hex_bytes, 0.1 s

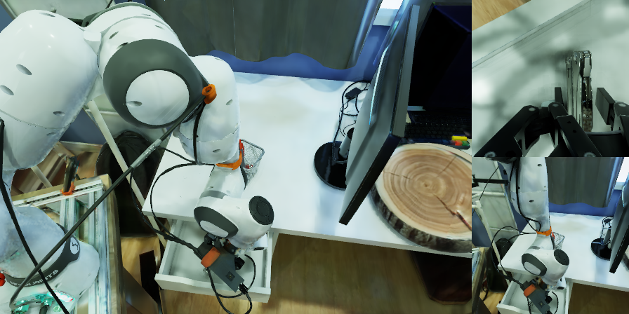R -63 876 294, -35 94 0, -76 -28 59, 40. Camera 764, 0 78 62, 100 0 0

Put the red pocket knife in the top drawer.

82382F7528008008008B8
